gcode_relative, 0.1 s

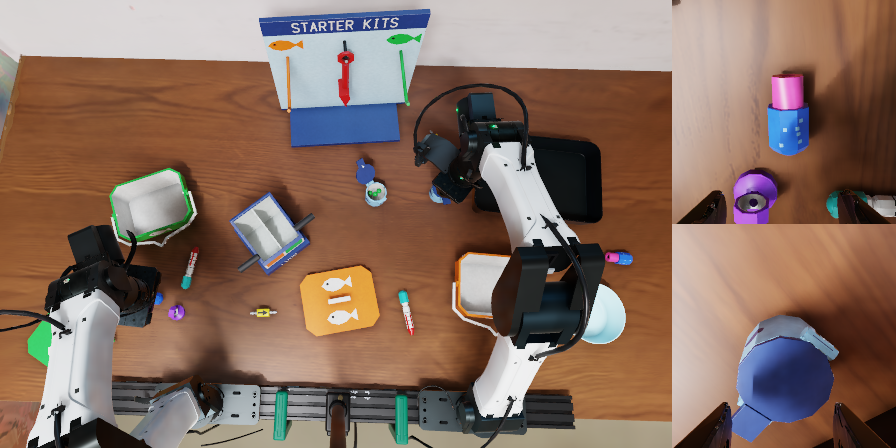R 438 -215 67, 7 5 -100, 79 -61 2, 38. L 192 376 82, 1 17 -98, 100 -10 -1, 45. Camera 145 6 874, 25 1 -97, 3 -100 0

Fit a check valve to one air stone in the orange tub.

T1 G91 G1 X11.5 Y0.3 Z-0.6 A1.3 B-1.1 C-3.6 S38.0
T2 G91 G1 X0.0 Y0.0 Z0.0 A0.0 B0.0 C0.0 S46.2
